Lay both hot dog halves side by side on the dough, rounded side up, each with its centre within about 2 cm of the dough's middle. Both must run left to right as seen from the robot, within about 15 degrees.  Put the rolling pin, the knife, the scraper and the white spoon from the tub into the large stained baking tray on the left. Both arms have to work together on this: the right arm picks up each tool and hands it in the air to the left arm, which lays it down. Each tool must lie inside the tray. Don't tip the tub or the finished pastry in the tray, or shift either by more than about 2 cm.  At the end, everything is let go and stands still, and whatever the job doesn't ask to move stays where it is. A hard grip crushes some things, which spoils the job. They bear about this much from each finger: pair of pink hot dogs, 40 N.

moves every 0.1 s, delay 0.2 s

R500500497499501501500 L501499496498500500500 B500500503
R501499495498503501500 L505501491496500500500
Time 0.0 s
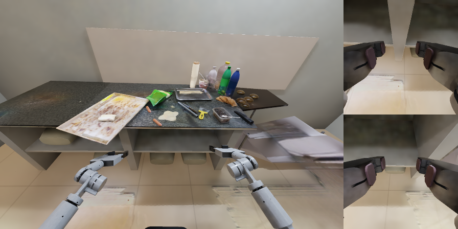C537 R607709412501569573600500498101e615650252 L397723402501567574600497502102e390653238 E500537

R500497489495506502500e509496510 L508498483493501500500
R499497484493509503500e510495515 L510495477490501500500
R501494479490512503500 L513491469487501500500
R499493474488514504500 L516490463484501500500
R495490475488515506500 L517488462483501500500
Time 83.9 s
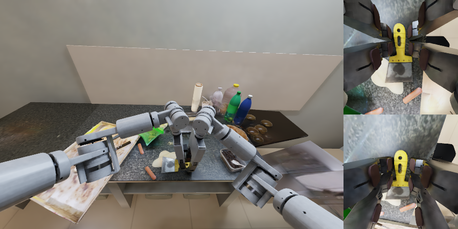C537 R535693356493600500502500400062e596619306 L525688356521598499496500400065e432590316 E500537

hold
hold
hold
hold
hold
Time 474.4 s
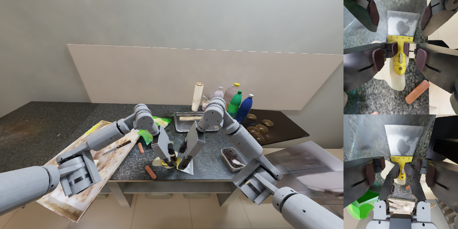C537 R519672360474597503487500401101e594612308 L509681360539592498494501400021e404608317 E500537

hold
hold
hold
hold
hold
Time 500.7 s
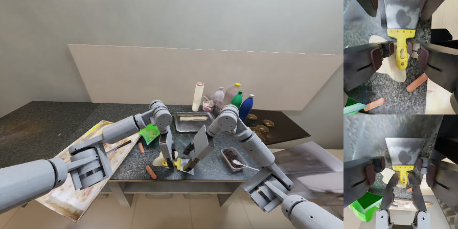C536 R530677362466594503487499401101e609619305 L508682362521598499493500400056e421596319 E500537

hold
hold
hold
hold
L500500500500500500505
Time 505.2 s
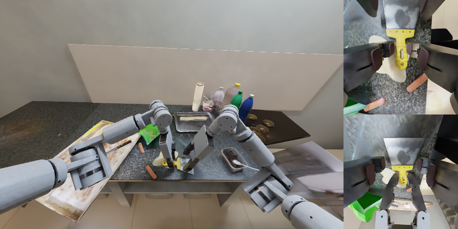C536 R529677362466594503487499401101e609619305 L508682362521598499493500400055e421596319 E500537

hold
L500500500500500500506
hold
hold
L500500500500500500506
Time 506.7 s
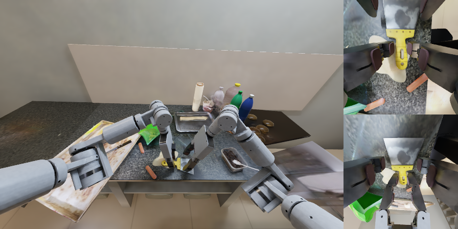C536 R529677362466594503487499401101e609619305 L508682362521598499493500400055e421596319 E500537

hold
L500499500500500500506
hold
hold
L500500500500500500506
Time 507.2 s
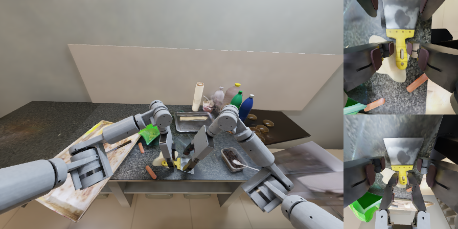C536 R529677362466594503487499401101e609619305 L508682362521598499493500400049e421596319 E500537

hold
hold
L500499500500500500506
hold
hold
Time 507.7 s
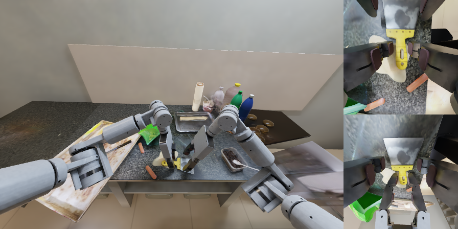C536 R529677362466594503487499401101e609619305 L508682362521598499493500400052e421596319 E500537

L500500500500500500506
hold
hold
L500500500500500500506
hold
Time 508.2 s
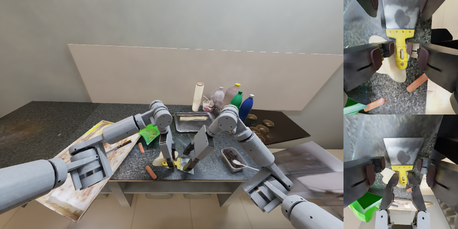C536 R529677362466594503487499401101e609619305 L508682362521598499493500400055e421596319 E500537

hold
L500500500500500500506
hold
hold
L500499500500500500506
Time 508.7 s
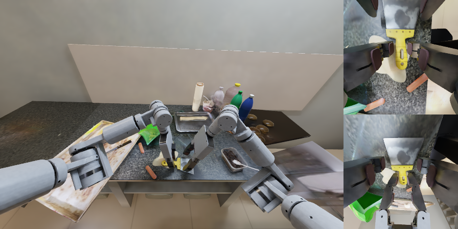C536 R529677362466594503487499401101e609619305 L508682362521598499493500400050e421596319 E500537

hold
hold
L500500500500500500506
hold
hold
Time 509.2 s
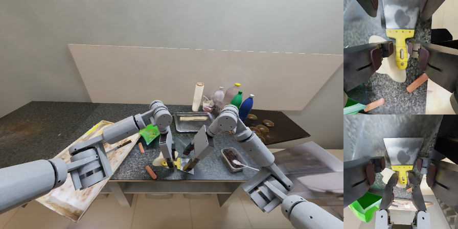C536 R529677362466594503487499401101e609619305 L508682362521598499493500400052e421596319 E500537

L500499500500500500506
hold
L501501499500499500500
L502502498500498500505
L503502498
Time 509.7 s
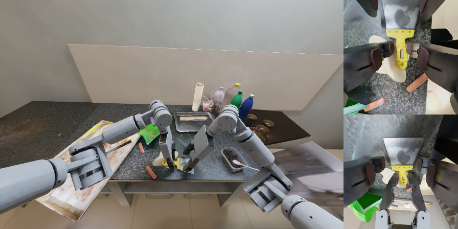C536 R529677362466594503487499401101e609619305 L508682362521598499493501400056e421596318 E500537

L502502499
hold
hold
hold
hold
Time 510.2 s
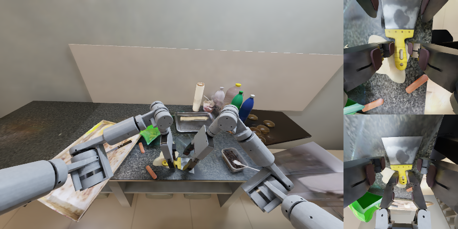C536 R529677362466594503487499401101e609619305 L509682362521598500495501400052e421597318 E500537

hold
L500500500500500500474
L500500499500500500474
hold
L500500500500500500515
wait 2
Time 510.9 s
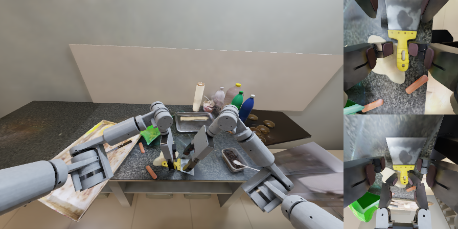C536 R529677362466594503487499401101e609619305 L510682361521598500494501400022e422597318 E500537

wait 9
L500499500
L500497500
L500497500
L500497500
L500498500
hold
hold
hold
L500499500500500500531
L500499500500500500531
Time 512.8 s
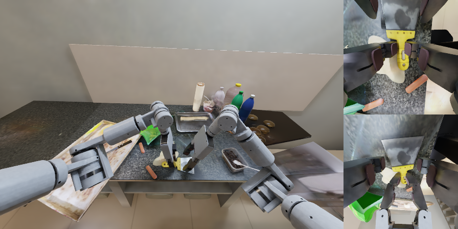C536 R529677362466594503487499401101e609619305 L510682361521598500494501400025e422597318 E500537

L500500499500500500512
hold
hold
hold
hold
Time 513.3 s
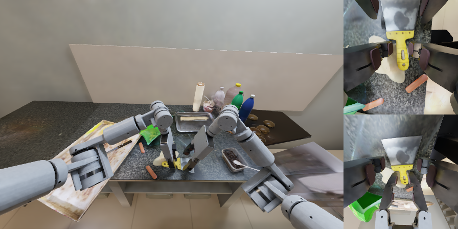C536 R529677362466594503487499401101e609619305 L510682361521598500494501400052e422597318 E500537

hold
hold
hold
L500499500500500500505
hold
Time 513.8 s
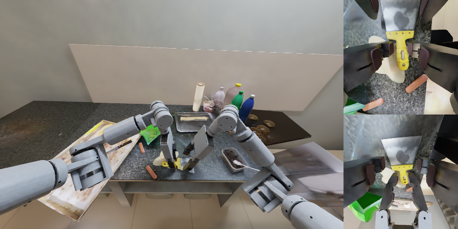C536 R529677362466594503487499401101e609619305 L510682361521598500494501400057e422597318 E500537

hold
hold
hold
hold
hold
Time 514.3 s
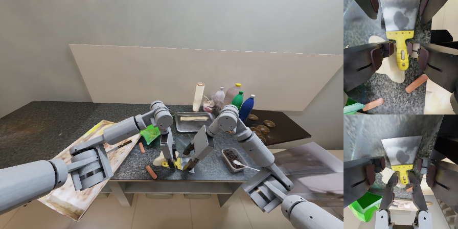C536 R529677362466594503487499401101e609619305 L510682361521598500494501400054e422597318 E500537

hold
hold
hold
hold
hold
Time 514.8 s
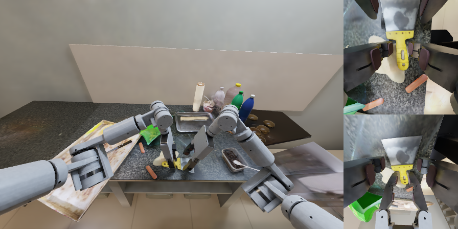C536 R529677362466594503487499401101e609619305 L510682361521598500494501400053e422597318 E500537

hold
hold
hold
hold
hold
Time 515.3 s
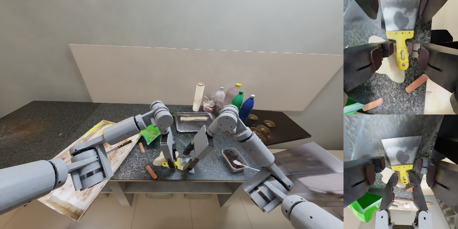C536 R529677362466594503487499401101e609619305 L510682361521598500494501400058e422597318 E500537

hold
hold
hold
L500500500500500500505
hold
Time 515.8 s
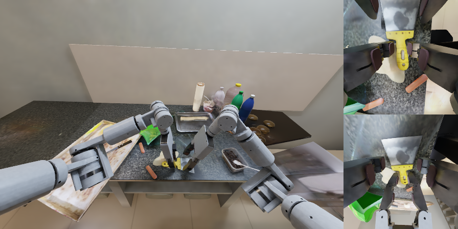C536 R529677362466594503487499401101e609619305 L510682361521598500494501400057e422597318 E500537

hold
L500500500500499500506
hold
hold
L500500500500500500507
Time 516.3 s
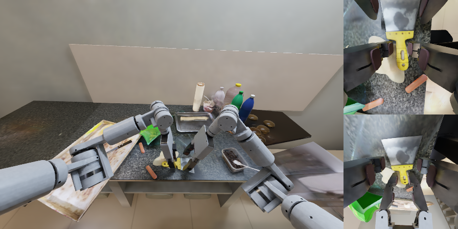C536 R529677362466594503487499401101e609619305 L510681361521598500494501400050e422597318 E500537

hold
hold
L500499500500500500506
hold
hold
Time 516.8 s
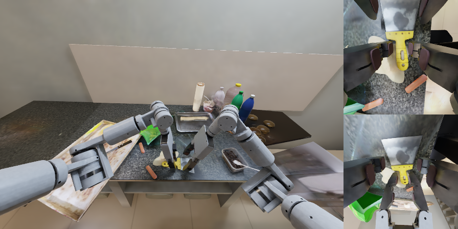C536 R529677362466594503487499401101e609619305 L510682361521598500494501400054e422596318 E500537

L500500500500500504507
L500500500500500507500
L502498500501500508500
L501498501501500508500
L501498500500501505500
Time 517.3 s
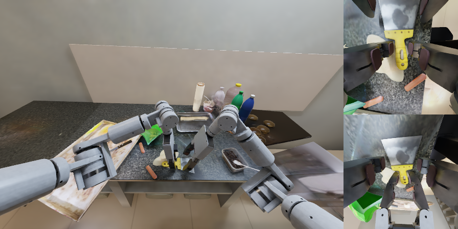C536 R529677362466594503487499401101e609619305 L509682361513599500495500400054e427592318 E500537

L500498501
L499499501
hold
L500499500500500500505
hold
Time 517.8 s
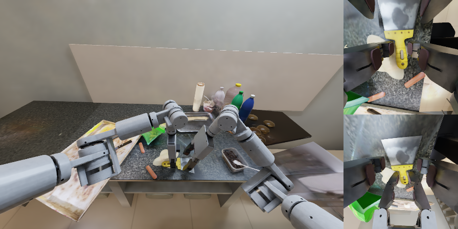C536 R529677362466594503487499401101e609619305 L510682361508600500494500400057e433586319 E500537

hold
L500500501500500500506
hold
hold
L500499500500500500506
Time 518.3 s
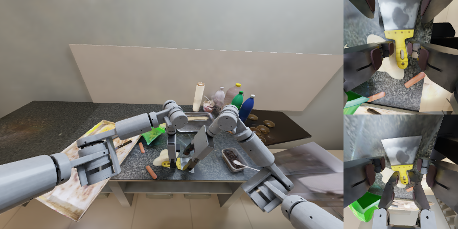C536 R529677362466594503487499401101e609619305 L510682361508600500494500400052e433586319 E500537

hold
hold
L500500500500500500506
hold
hold
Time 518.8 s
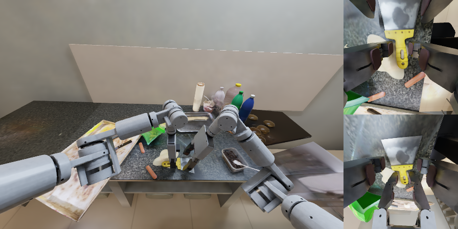C536 R529677362466594503487499401101e609619305 L510682361508600500494500400054e433586319 E500537

L500500500500500500505
hold
hold
L500499500500500500506
hold
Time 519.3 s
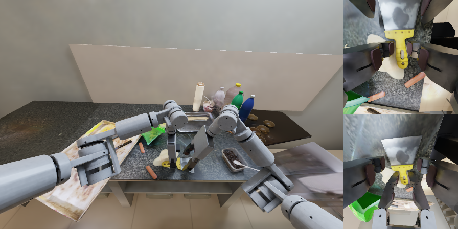C536 R529677362466594503487499401101e609619305 L510682361508600500494500400057e433586319 E500537

hold
L500500500501500500506
hold
hold
L500500500500500500506
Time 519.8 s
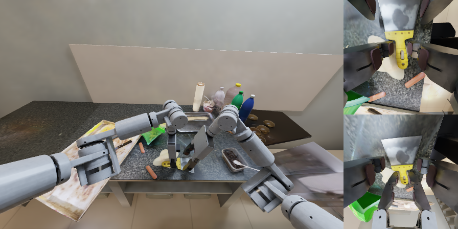C536 R529677362466594503487499401101e609619305 L510681361509600500493501400051e432586319 E500537

hold
hold
L500499500500500500506
hold
hold
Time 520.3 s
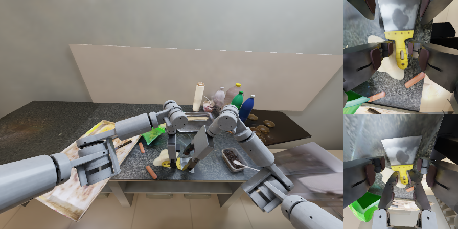C536 R529677362466594503487499401101e609619305 L510681361509600500494501400053e432586319 E500537

L500500500500500500507
hold
hold
L500499500500500500505
hold
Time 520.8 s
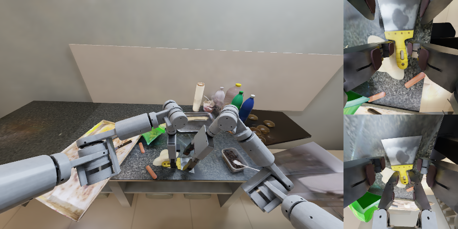C536 R529677362466594503487499401101e609619305 L510681361509600500494501400057e432586319 E500537

hold
L500500500500500500506
hold
hold
L500500500500500500506
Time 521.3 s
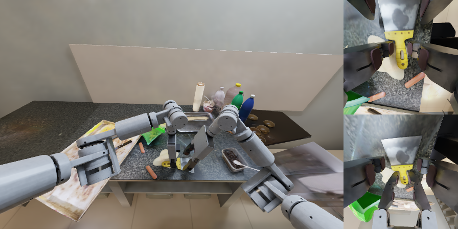C536 R529677362466594503487499401101e609619305 L510681361509600500494501400051e432586319 E500537

hold
hold
L500499500500500500505
hold
hold
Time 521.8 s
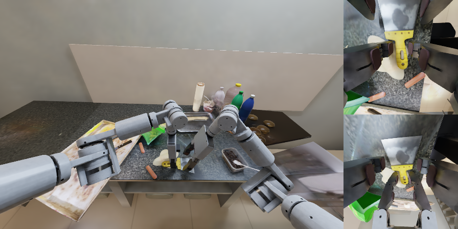C536 R529677362466594503487499401101e609619305 L510681361509600500494501400053e432586319 E500537

L500500500500500500506
hold
hold
L500500500500500500506
hold
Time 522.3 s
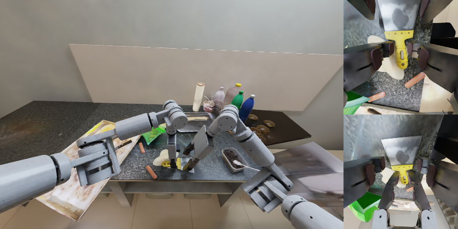C536 R529677362466594503487499401101e609619305 L510681361509600500494501400057e432586319 E500537

hold
hold
hold
hold
hold
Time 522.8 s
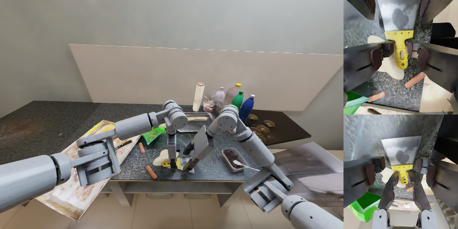C536 R529677362466594503487499401101e609619305 L510681361509600500494501400054e432586319 E500537

hold
hold
hold
hold
hold
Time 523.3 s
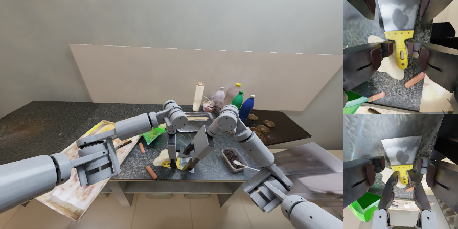C536 R529677362466594503487499401101e609619305 L510681361509600500494501400052e432586319 E500537

hold
hold
hold
hold
hold
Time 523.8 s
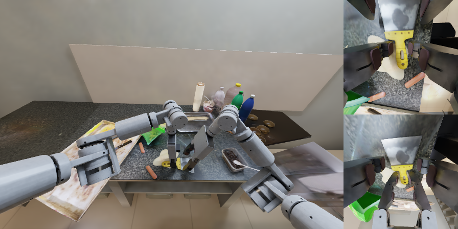C536 R529677362466594503487499401101e609619305 L510681361509600500494501400057e432586319 E500537

hold
hold
hold
L500499500500500500505
hold
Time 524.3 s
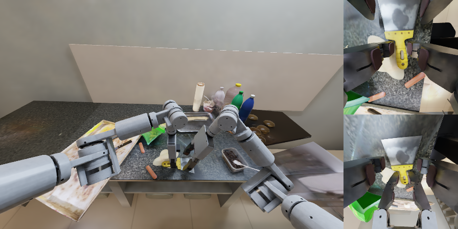C536 R529677362466594503487499401101e609619305 L510681361509600500494501400057e432586319 E500537

hold
L500500500500500500506
hold
hold
L500500500500500500505
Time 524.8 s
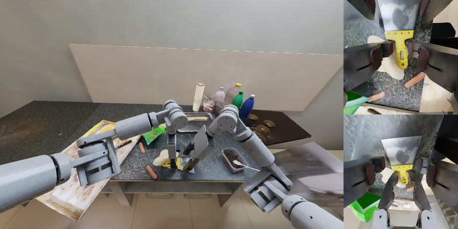C536 R529677362466594503487499401101e609619305 L510681361509600500494501400051e432586319 E500537

hold
hold
L500499500500500500505
hold
hold
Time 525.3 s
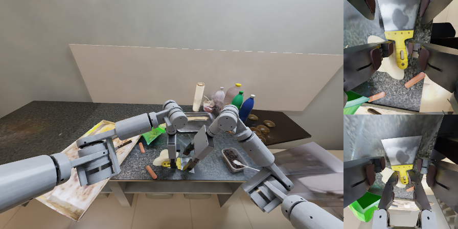C536 R529677362466594503487499401101e609619305 L510681361509600500494501400056e432586319 E500537

L500500500500500500505
hold
hold
L500500500500500500506
hold
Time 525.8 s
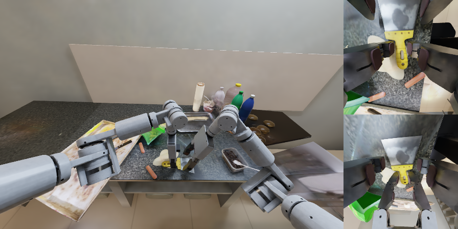C536 R529677362466594503487499401101e609619305 L510681361509600500494501400056e432586319 E500537

hold
L500499500500500500505
hold
hold
L500500500500500500505
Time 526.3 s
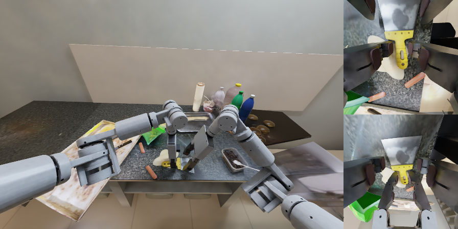C536 R529677362466594503487499401101e609619305 L510681361509600500494501400051e432586319 E500537

hold
hold
hold
hold
hold
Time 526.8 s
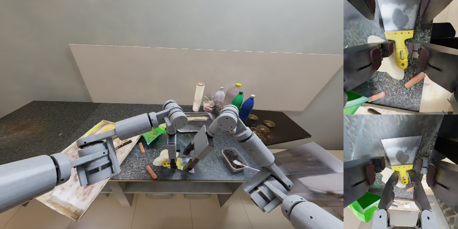C536 R529677362466594503487499401101e609619305 L510681361509600500494501400057e432586319 E500537

hold
hold
hold
L500500500500500500505
hold
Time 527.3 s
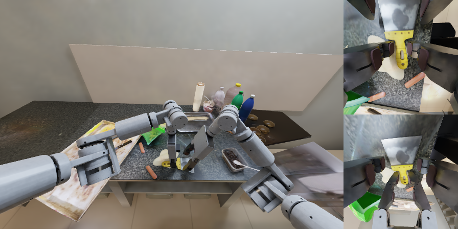C536 R529677362466594503487499401101e609619305 L510681361509600500494501400057e432586319 E500537

hold
L500499500500500500505
hold
hold
L499500500500500500506
